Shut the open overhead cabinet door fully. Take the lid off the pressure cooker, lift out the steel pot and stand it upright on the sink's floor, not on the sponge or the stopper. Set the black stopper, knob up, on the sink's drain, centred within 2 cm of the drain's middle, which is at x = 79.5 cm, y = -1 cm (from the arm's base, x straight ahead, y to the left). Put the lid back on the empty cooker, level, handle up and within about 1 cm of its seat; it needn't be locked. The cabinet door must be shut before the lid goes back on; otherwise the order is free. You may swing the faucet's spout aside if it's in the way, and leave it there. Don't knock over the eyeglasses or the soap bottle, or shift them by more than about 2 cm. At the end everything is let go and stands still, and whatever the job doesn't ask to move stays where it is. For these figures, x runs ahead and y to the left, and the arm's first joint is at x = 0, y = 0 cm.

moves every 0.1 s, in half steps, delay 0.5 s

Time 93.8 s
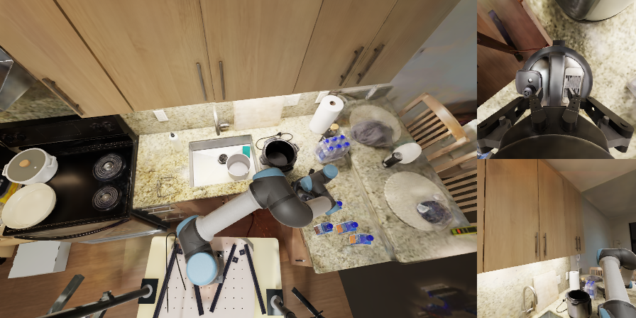C563 R621812352500600500546500589055

R501504502
R501502502
hold
hold
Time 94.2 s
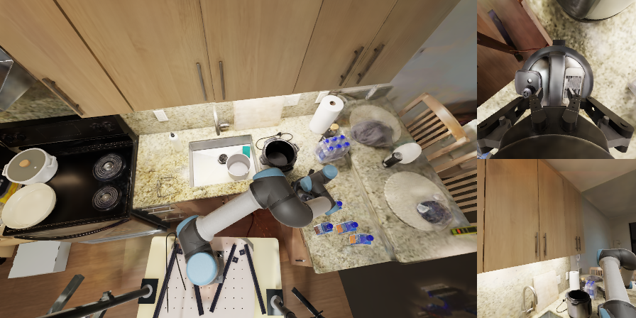C563 R621813352500600500546500589055

hold
R500500503500500500460
R498500501500500500460
R498500501500500500460
hold
R498500501500500500460
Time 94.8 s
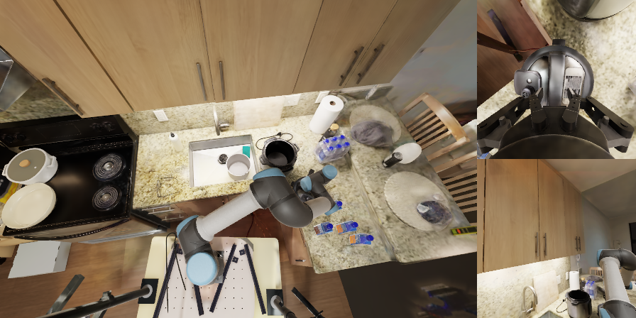C563 R621813353500600500546500589055

R498500501500500500472
R498498501500500500473
R498498501500500500473
hold
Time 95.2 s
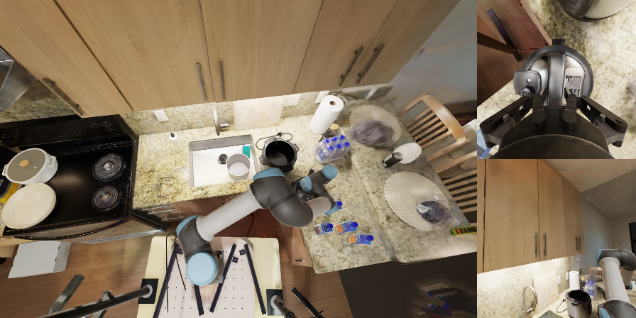C563 R621813353500600500546500589028

hold
hold
hold
R498488501
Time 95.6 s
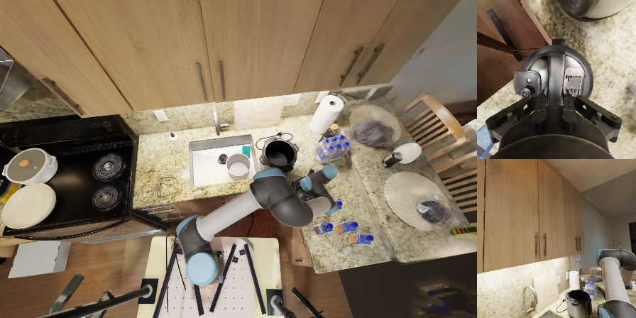C563 R621813353500600500546500589028

R498476501
R497466500
R500456500
R503460500
R503466500
R504474502
R504480502
R504484502
R504486502
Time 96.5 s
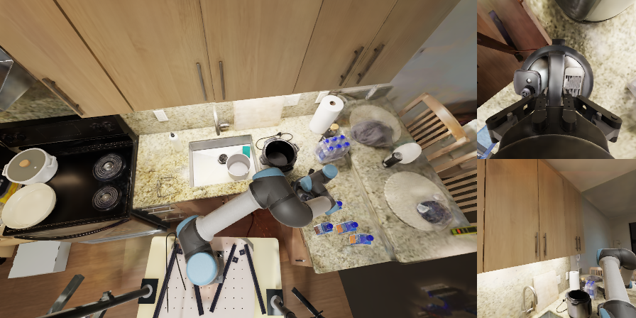C563 R620811353500600499546501589028

R504488502
R503490500
R503494500
hold
